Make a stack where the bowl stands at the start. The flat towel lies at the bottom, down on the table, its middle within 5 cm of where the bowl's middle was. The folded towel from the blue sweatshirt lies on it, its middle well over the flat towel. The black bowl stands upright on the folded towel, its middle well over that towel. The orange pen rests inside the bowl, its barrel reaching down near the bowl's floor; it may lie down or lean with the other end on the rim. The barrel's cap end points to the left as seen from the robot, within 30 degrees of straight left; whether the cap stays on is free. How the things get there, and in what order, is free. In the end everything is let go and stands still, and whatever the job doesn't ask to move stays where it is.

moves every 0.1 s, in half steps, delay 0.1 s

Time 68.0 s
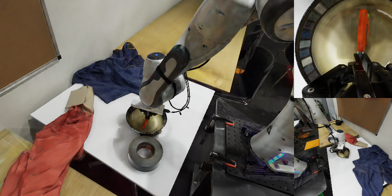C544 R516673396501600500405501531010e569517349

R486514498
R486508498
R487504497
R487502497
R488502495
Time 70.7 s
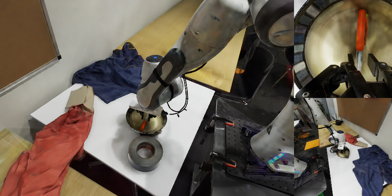C544 R514675396500600501405499531030e568519348

R504404493
R507374485493502499525
R515356479492502501525
R522354477492502501540
R527360473492500501535
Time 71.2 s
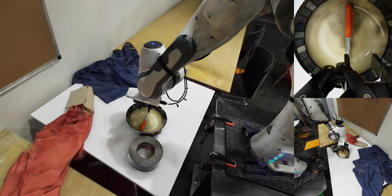C544 R510659399500600504405499531046e574512345

R529386472490500499537
R529408472490500499527
R527444473491500498518
R526468478493500499509
R525486479
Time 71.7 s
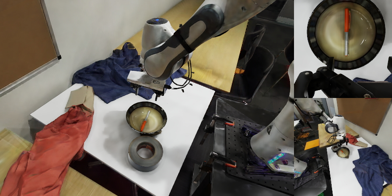C544 R511641398499600502405499531088e585501344

R523492482
R518492484
R516490484
R513488487
R509490489
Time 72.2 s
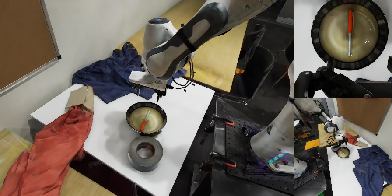C544 R513641396500600501405499531088e587500344

R506492492
R503496497
hold
R500502503
R499504504
